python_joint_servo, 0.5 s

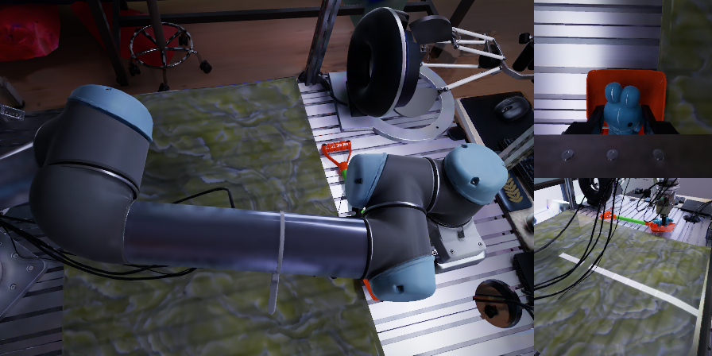R joints -16 -37 36 -91 -97 73, 830 -159 51, 0 -13 -99, -100 -3 0, 39. Camera 489 -274 819, 16 43 -89, 97 -21 7
arm.servo_j([-0.273, -0.641, 0.624, -1.589, -1.698, 1.271])
arm.gripper.move(0.039)

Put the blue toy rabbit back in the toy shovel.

arm.servo_j([-0.275, -0.641, 0.640, -1.606, -1.698, 1.269])
arm.gripper.move(0.000)
